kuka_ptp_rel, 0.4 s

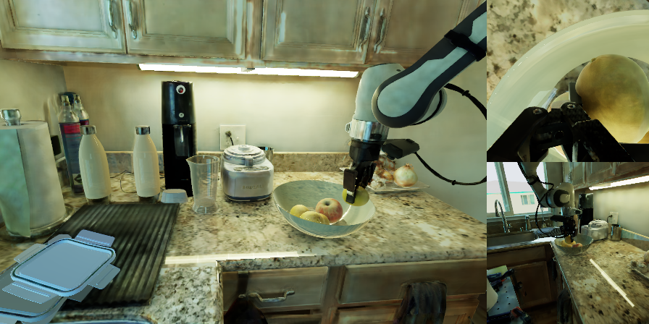R joints 15 14 0 -128 1 144 -2, 527 148 131, 0 1 -100, -28 96 1, 50. Camera 105 692 423, 86 -40 -31, -41 -91 3

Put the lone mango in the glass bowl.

PTP_REL {A1 1.24, A2 4.24, A3 0.29, A4 1.10, A5 -0.22, A6 3.13, A7 1.67}
GRIP(9.7)
